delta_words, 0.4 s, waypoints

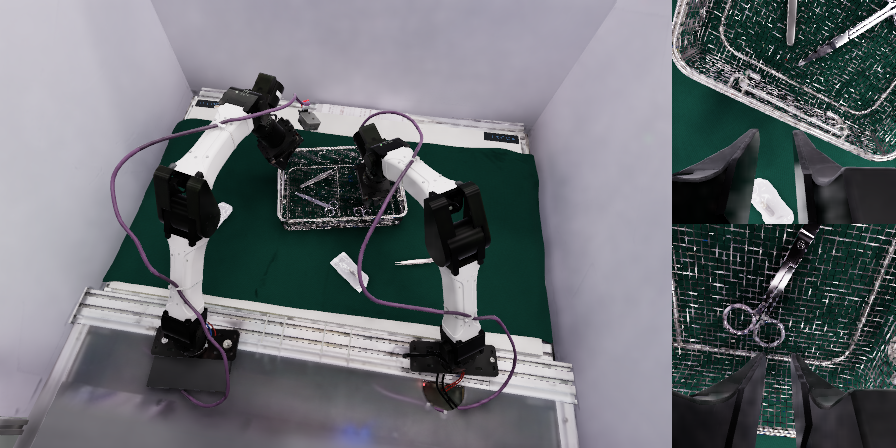R 95 871 550, -6 96 29, 98 0 22, 18. L -149 789 622, 33 92 20, 52 0 -85, 25. Camera 932, 0 88 48, 100 0 0

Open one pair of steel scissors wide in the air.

R right 2 down 41 ccw 1 close 1 L right 1 down 4 tipnear 1 open 1
